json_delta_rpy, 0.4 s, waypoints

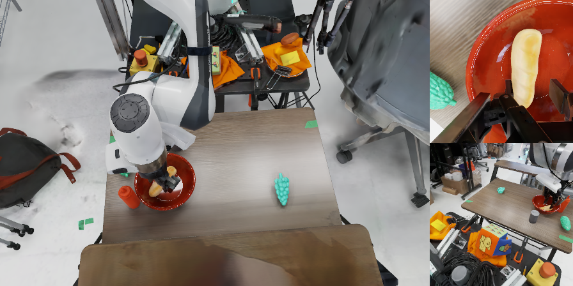R 653 -135 44, 2 0 -100, 55 83 1, 46. Camera 949 9 862, -45 0 -89, 1 100 0

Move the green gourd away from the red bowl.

{"arm": {"position": {"x": -38.0, "y": -47.4, "z": 66.9}, "rotation": {"roll": 0.4, "pitch": 1.2, "yaw": 28.2}, "grip": 0.78}}
